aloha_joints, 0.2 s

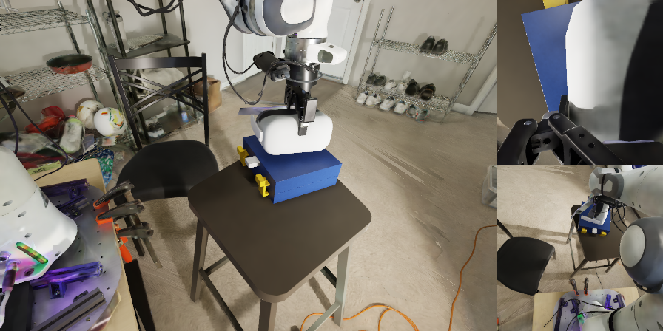R joints -5 24 0 -105 -6 127 19, 634 -75 105, -2 -10 -99, 32 94 -10, 76. Camera 223 -494 441, 41 65 -64, 86 -52 3
[-0.079, 0.416, -0.007, -1.831, -0.110, 2.221, 0.329, 0.87]

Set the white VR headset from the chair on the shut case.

[-0.085, 0.419, -0.005, -1.818, -0.088, 2.211, 0.301, 0.41]
